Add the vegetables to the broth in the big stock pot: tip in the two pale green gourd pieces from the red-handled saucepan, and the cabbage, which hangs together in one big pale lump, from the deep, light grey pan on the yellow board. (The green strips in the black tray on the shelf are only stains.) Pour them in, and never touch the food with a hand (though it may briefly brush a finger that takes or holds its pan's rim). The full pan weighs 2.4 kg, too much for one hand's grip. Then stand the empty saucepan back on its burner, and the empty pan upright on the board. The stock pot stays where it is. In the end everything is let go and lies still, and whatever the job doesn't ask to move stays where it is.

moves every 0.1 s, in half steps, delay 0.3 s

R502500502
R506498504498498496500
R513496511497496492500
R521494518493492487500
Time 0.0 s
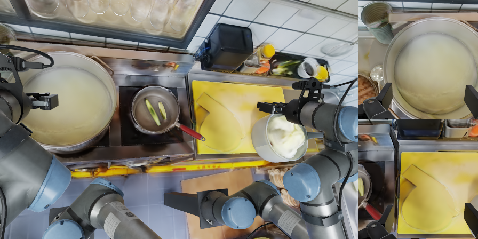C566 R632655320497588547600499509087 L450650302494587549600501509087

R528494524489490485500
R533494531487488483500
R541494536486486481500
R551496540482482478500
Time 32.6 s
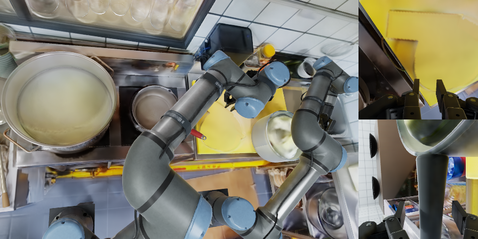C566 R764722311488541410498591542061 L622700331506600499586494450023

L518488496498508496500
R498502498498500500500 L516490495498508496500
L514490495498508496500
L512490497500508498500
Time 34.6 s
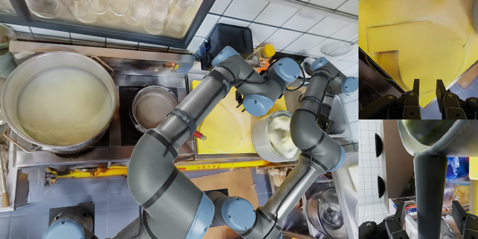C566 R764723310488538408498592538061 L631694329514599497577487437023

R498502498 L506494497
R500500498 L506496499500502498500
L506496497
L504498498
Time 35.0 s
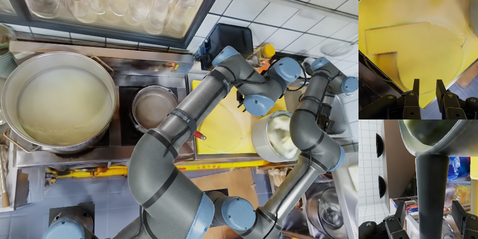C566 R764723310488537408498593537061 L632693329515599497575487436023

hold
hold
hold
R500502500500500500460
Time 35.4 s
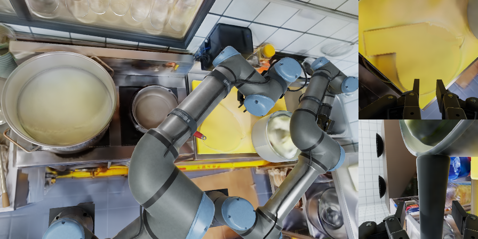C566 R764722310489537408498593538061 L633693329515599497575486435023

R500502500500500500460
R500502500500500500460
R500500500500500500460
R500498500500500500464
R500498500500500500464
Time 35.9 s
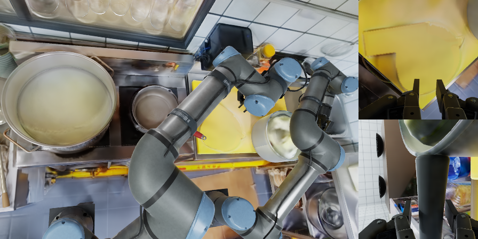C566 R764723310489537408498593538040 L633693329515599497575486435023

R500498500500500500464
hold
hold
hold
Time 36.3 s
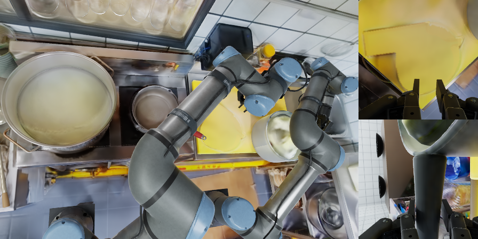C566 R764723310489537408498593537035 L633693329515599497575486435023

hold
R496498498
R490498497
R480496496
R472494500
R466494499500502498490
R464496499
R462498497
R462498499
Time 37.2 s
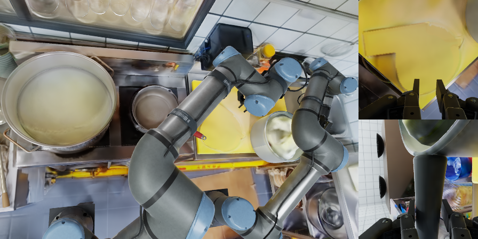C566 R761723309489537408498593537035 L633693329515599497575486435023

R462498497
R462498497500504500490
R462498497
R464498497
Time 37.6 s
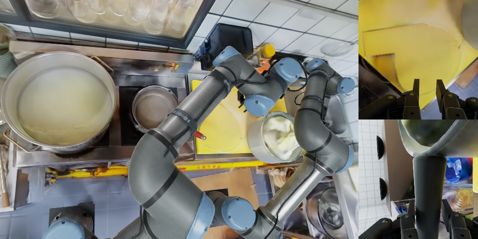C566 R755722308489537408499593537036 L633693329515599497575486435023

R462498497
R462498497502502500490
R462498497
R462498497502504500490
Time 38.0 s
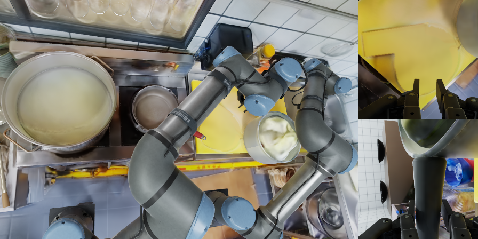C566 R749722306487536408499593537036 L633693329515599497575486435023

R500500500500500500490
R500500500
R500502500
R496498506
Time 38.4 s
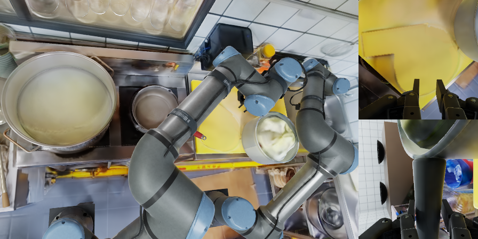C566 R747723306486537408499593537035 L633693329515599497575486435023

R496496502
R496498504
R498498504
R498498504
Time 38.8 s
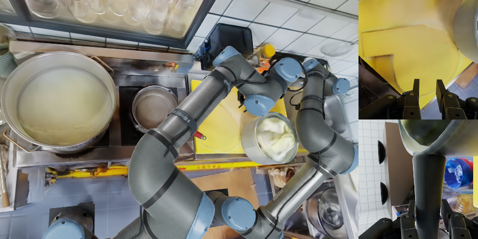C566 R747723306486536408499593537035 L633693329515599497575486435023

R498498504 L550524502499498492500
L657578499494494473500
L748632487489490459500
L682604483493492469500
L620576480494496481500
L543530492497498494500
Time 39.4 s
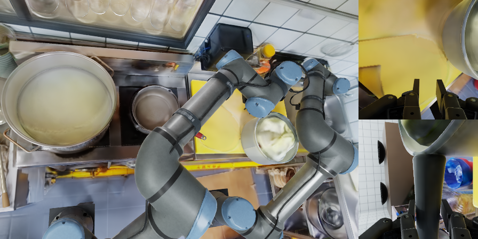C566 R747723306486536408499593537035 L656703328529596495574474438023

L535520495497500494500
L500506500
L498504502
hold
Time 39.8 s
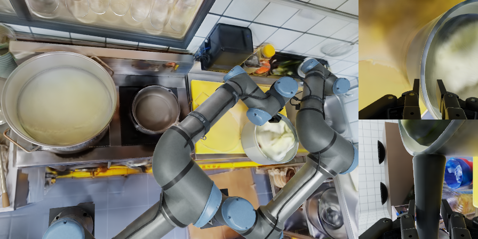C566 R747723306486536408499593537035 L671712326537593493573466440023

hold
R498500502500500500514 L502508502504498504500
R498500502500500500513 L506516501505498506500
R498500500500500500513 L510522499505498508500
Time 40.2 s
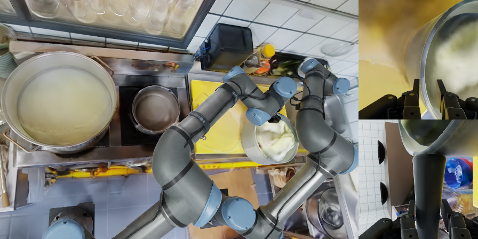C566 R747723306486536408499593537035 L671713326537592493573466440023

R498500500502500500510 L508526497503498506500
R498500498 L506524499503498506500
R498500498504500500500 L506524499503498506500
L506522499503500506500
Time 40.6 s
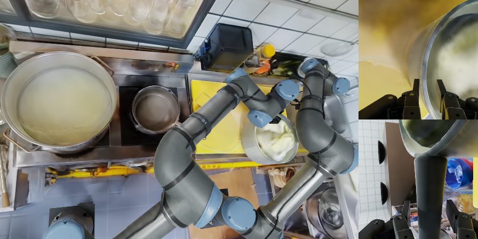C566 R747723306486536408499593537048 L672715326534594496574471440023

L506520499503500506500
R500500498502500500500 L504518498
L504518498502498504500
R500500496 L504516498502498504500
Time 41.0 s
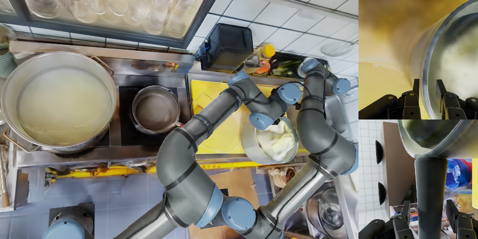C566 R746723306487538408499592538048 L673718326531595498576474440023

R500500496502500500500 L504516498
L504514498502500504500
L502514498
L502514498
